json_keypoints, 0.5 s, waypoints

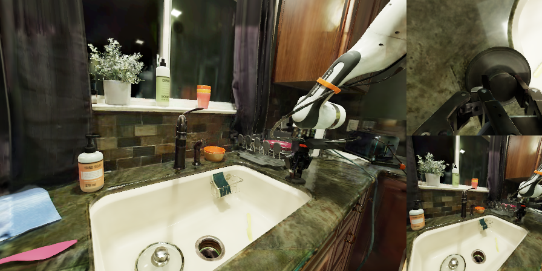R 446 -129 24, -3 1 -100, 27 96 0, 34. Camera 100 608 309, 82 -54 -19, -53 -84 7
{"arm": {"points": [449.5, -130.5, 143.9, 438.5, -155.0, 23.8, 453.2, -103.0, 24.0]}}

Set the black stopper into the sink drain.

{"arm": {"points": [450.8, -127.9, 168.9, 443.5, -136.6, 49.0, 448.9, -117.2, 49.0]}}
